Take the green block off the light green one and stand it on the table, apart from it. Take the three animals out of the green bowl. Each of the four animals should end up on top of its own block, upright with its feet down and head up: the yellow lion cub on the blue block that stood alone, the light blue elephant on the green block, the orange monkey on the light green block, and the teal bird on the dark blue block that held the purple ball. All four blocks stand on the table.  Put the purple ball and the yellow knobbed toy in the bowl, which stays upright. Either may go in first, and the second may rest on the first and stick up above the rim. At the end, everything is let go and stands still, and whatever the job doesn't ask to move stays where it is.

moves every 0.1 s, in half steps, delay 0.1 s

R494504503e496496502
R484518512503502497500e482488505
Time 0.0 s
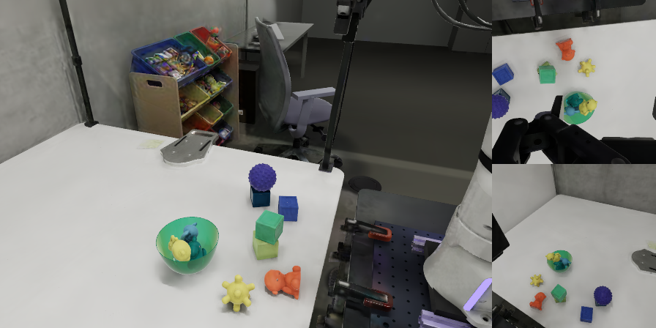C532 R540529394486596475459471413087e643470338

R464540524507504495500e464476510
R442568539510508492500e437462518
R426598551514510491500e411450527
R416626562516510485500e386442536
R415652569518510484500e363440543
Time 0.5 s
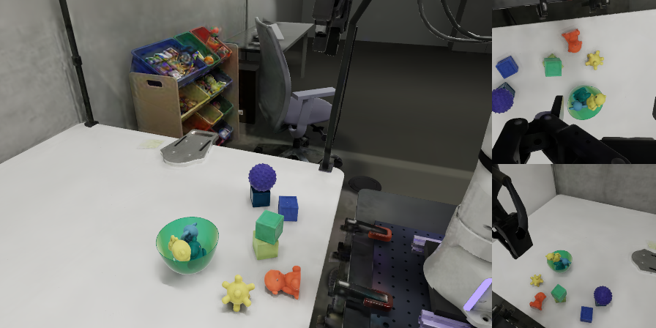C532 R531541399486597480456476413087e634466341

R418674572519510482500e344444552
R427692568520508481500e331454560
R438704559519506482500e325466567
R451710547518504484500e322482573
R466712534518502486500e328498576
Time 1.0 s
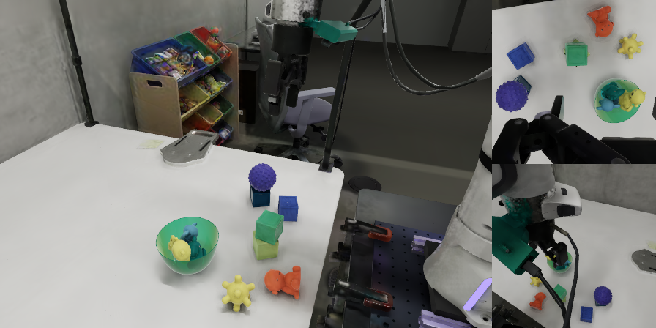C532 R517575409494599492451490413087e608459351

R478706521515500489500e335512577
R492694506512498490500e348524575
R500676494510498492500e363534573
R505652488507498495500e383538566
R508626485506498497500e403538555
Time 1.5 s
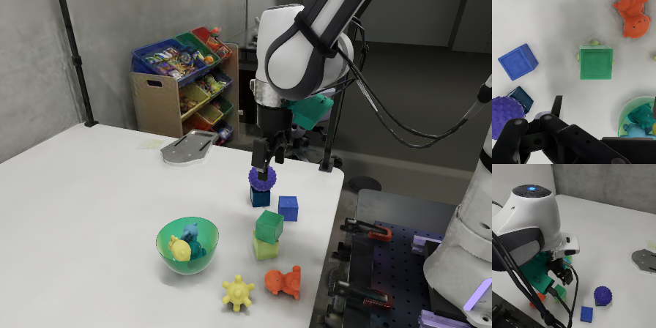C532 R515611409499600498452498412087e582461363

R508596485e428534543
R505562488e453524530
R501530496e477512517
R499508501
R497498506
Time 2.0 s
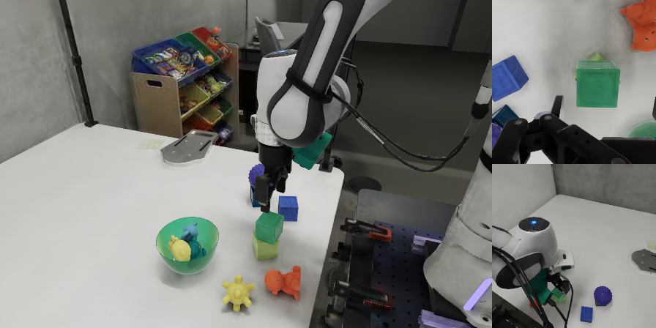C532 R517624406501600499453500412087e570466370

R497494506
R497494506
R499494504
R499494501
R500496500
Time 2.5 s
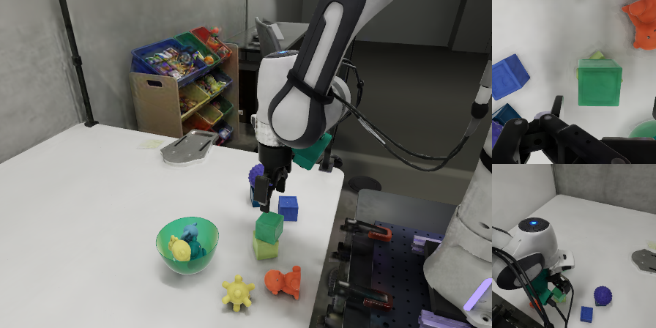C532 R516624407500600500453500412087e570466370

R499496499
R500496500
R500496500
hold
hold
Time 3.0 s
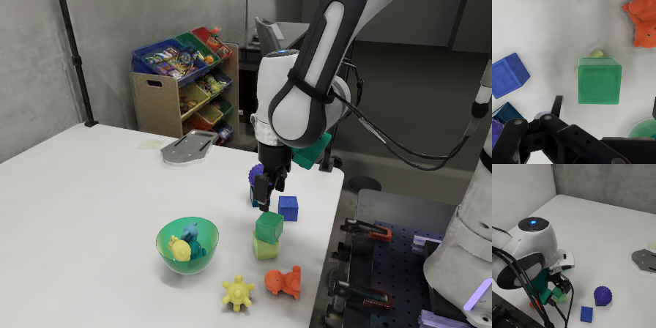C532 R516623407500600500452500412087e570466370

hold
R504500498
R504500498
R500530500
R494560503
R493570505
R492588506
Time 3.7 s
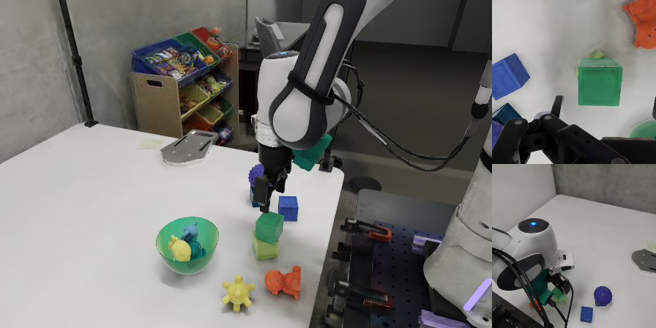C532 R516625407500600500452500412087e569467371

R488596508
R486590509
R485582511
R485568511
R485556511
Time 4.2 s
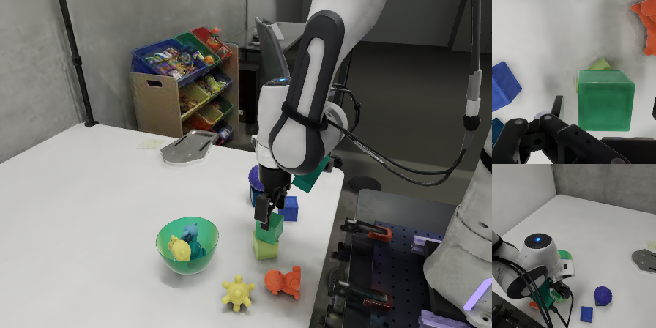C532 R517639406500600500453500412087e559474378

R486542509
R488534508
R489526509
R490520508
R490518508
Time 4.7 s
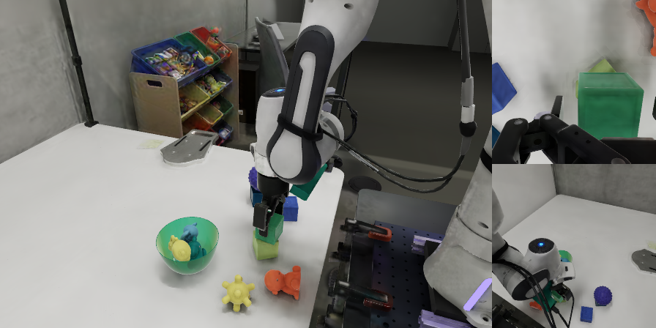C532 R516642407501600500453500412087e556478380

R490516508
R492516506
R495516506
R496512504501500501460
R497508503501500501460
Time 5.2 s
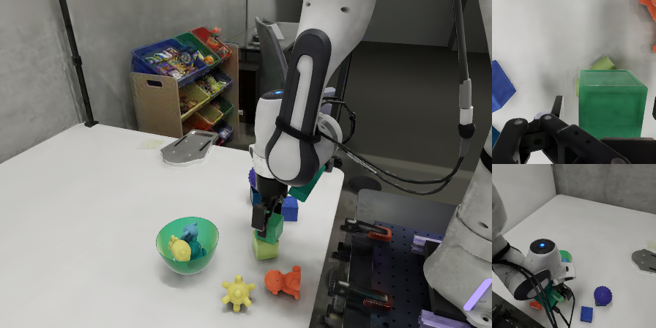C532 R515644407500600500453500412086e555479381

R499502501500500500460
R500498500500500500460
R500496500500498500460
R501494499500498500460
R501494499500498500460
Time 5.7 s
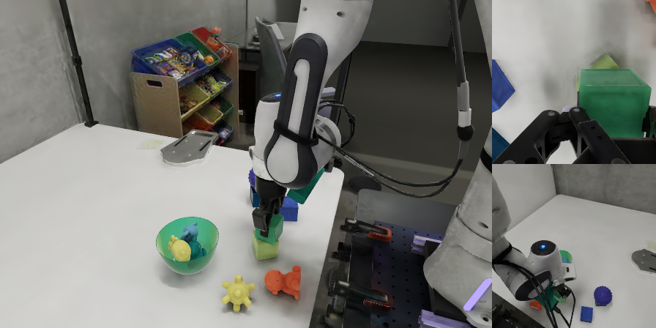C532 R515645408500600500452500412048e554480381

R501494499500500500460
R501486499500500500460
R501476499
R491446486500496500490
R483420474500494500490
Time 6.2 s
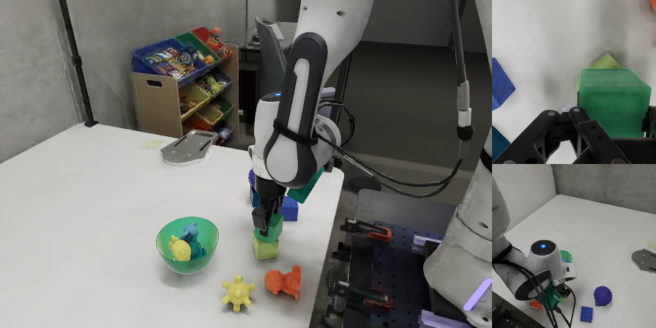C532 R514644408499600501453500412048e555478380

R462404444499486499490
R448396417499480499490
R443408408500480497490
R449424410500482497490
R457440420500484497490
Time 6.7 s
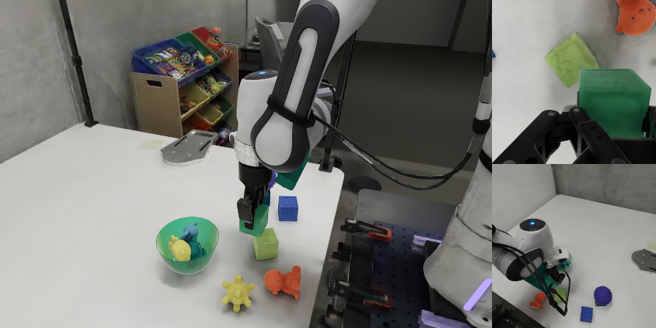C532 R502629397498600500464499407048e560471371

R458458427501484496490
R456472430501486496490
R450480433501486496490
R445488433503484494490
R442494433503484494490
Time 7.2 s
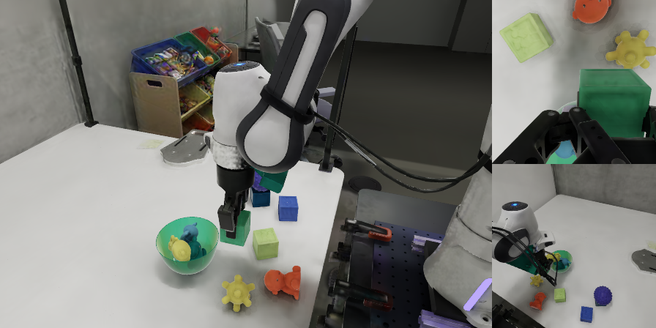C532 R492623382497600499475498403048e561469363

R440498435504484496490
R438506435504482496490
R438512435504482496490
R436514436503482494490
R438530440503484494490
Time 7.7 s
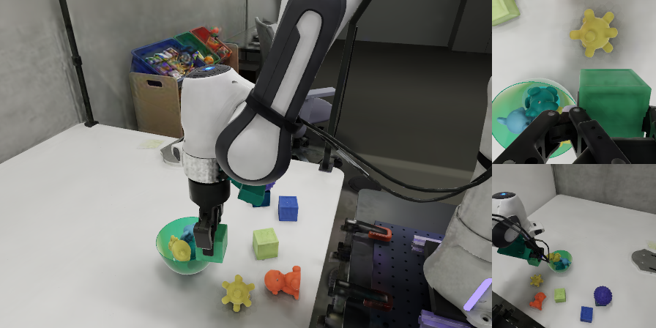C532 R481622368497600499488498401048e557471360

R439544445504484496490
R443556450504484496490
R450574457504488496490
R454586464504490496490
R458590472506494497490
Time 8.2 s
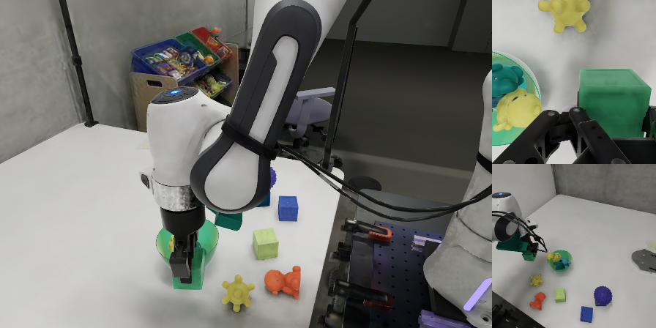C532 R472629357499600498499498400048e548477358

R465574485
R471568493
R476560500506500500490
R479554502
R482548505
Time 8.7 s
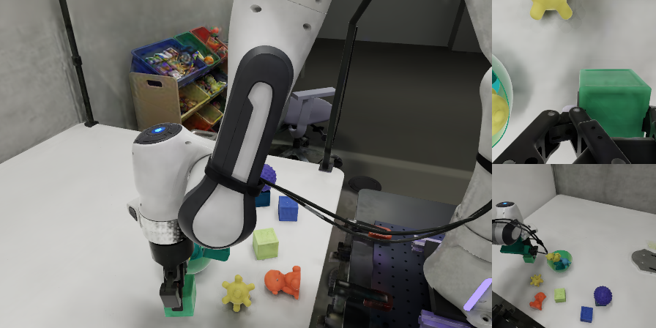C532 R468641352500600497502497400048e539485357

R485542505507500501490
R486536506507500501490
R487532505507500501490
R489530506
R489528506
